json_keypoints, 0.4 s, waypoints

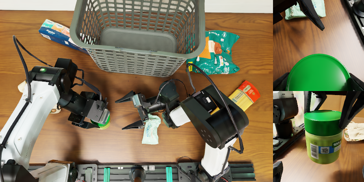R 206 58 106, -28 96 -5, 96 28 1, 96. L 188 130 153, -22 -56 -80, -93 36 0, 65. Camera 61 29 788, 33 -4 -94, -2 -100 3
{"right": {"points": [239.2, -56.9, 112.9, 150.5, 42.2, 105.9, 261.6, 74.2, 107.0]}, "left": {"points": [214.8, 197.0, 248.7, 148.9, 145.3, 152.9, 228.0, 114.7, 152.5]}}

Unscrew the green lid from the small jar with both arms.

{"right": {"points": [239.7, -53.2, 111.4, 151.2, 46.0, 105.1, 261.8, 77.9, 103.8]}, "left": {"points": [214.3, 199.7, 242.2, 163.3, 139.9, 149.0, 203.5, 123.0, 148.0]}}
